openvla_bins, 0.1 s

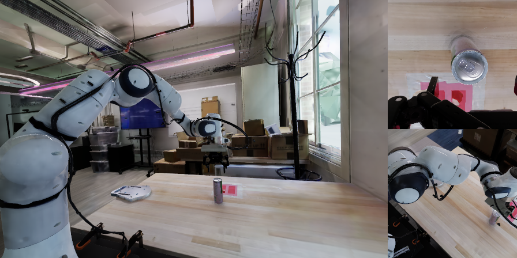R 133 256 821, 6 100 5, -95 4 30, 88. Camera 473, -6 -100 -4

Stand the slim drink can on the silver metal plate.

129 133 128 128 128 128 255
